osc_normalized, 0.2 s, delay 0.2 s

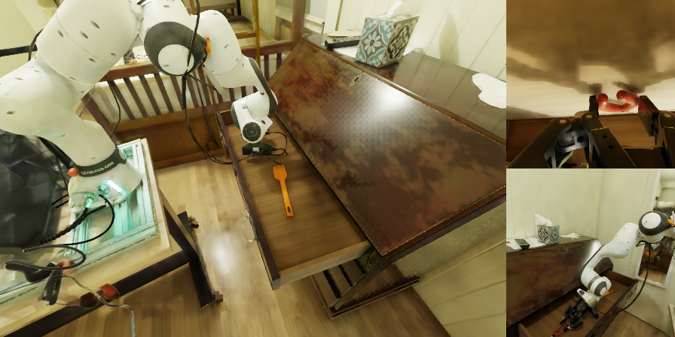R 606 174 30, 36 71 -60, -89 46 0, 44. Camera 253 -628 667, 25 65 -72, 90 -44 -8

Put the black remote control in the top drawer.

[0.008, -0.009, 0.189, 0.000, 0.001, -0.010, -1.00]
